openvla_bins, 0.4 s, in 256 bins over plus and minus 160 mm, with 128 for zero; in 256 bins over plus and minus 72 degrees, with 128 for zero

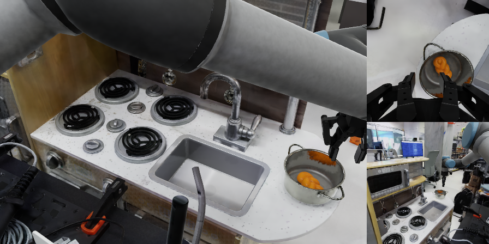R 333 65 814, -1 78 63, -99 -9 9, 40. Camera 701, 0 -77 -63

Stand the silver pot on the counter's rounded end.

128 128 128 128 128 128 121
